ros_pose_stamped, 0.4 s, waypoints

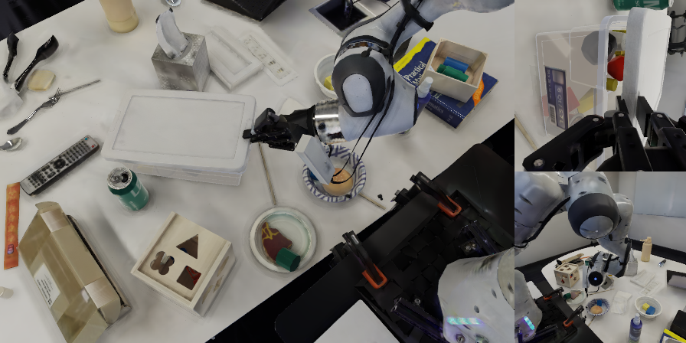R 521 77 142, 64 58 -49, 37 33 87, 15. Camera 171 345 830, 35 -29 -89, -64 -77 0
pose: {position: {x: 0.5211, y: 0.0765, z: 0.1422}, orientation: {x: 0.352, y: 0.790, z: 0.460, w: 0.203}}
gripper: {position: 0.0153}

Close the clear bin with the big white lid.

pose: {position: {x: 0.5175, y: 0.0725, z: 0.1411}, orientation: {x: 0.353, y: 0.789, z: 0.460, w: 0.204}}
gripper: {position: 0.0301}
